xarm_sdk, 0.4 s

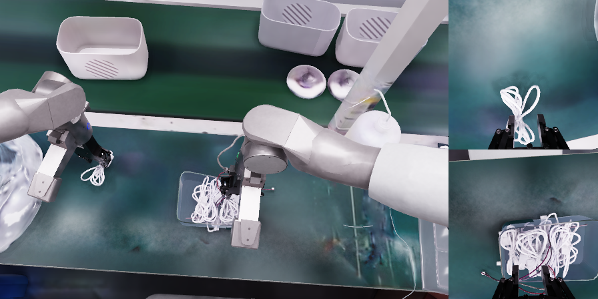R 399 -33 88, -4 9 -100, 8 99 8, 31. L 473 295 48, -1 0 -100, 28 96 0, 31. Camera 160 10 868, 40 -1 -91, 6 -100 3
right.set_servo_cartesian([398.6, -32.6, 87.6, 175.2, -2.8, 175.5])
right.set_gripper_position(377)
left.set_servo_cartesian([473.4, 295.2, 47.8, 179.9, -0.5, 163.9])
left.set_gripper_position(374)

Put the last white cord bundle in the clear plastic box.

right.set_servo_cartesian([394.4, -84.7, 98.8, 165.5, -15.1, 147.2])
right.set_gripper_position(368)
left.set_servo_cartesian([460.6, 231.0, 80.8, 179.9, 0.0, 169.4])
left.set_gripper_position(239)
